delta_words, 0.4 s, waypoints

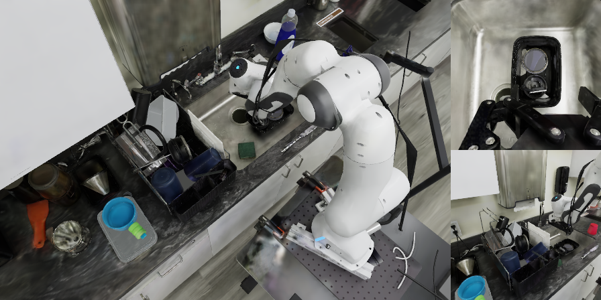R 160 1137 829, 35 88 31, 62 3 -79, 88. Camera 1367, 0 89 45, 100 0 0

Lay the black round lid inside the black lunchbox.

R right 1 down 3 near 7 tipnear 2 cw 1 open 1
